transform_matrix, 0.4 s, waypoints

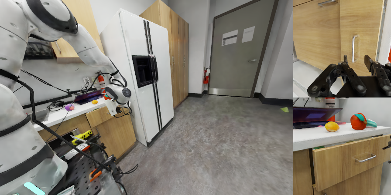R 425 330 140, -7 82 -57, -3 56 82, 45. Camera 193 -447 452, 62 72 -31, 72 -68 -15
matrix: -0.997 -0.031 -0.071 0.425 -0.076 0.565 0.822 0.330 0.015 0.825 -0.565 0.140; gripper: 0.045

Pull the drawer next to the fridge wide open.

matrix: -0.998 -0.036 -0.059 0.431 -0.069 0.499 0.864 0.413 -0.002 0.866 -0.500 0.093; gripper: 0.044
